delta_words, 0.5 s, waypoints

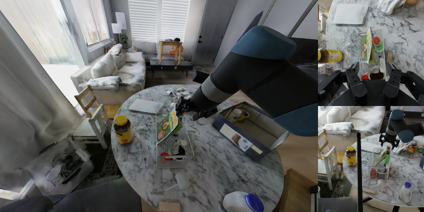R 130 282 292, -19 93 31, 98 21 -3, 65. Camera 517, 3 63 78, 100 -5 0

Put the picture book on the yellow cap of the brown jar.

R left 6 down 14 away 7 cw 1 tipleft 4 close 1
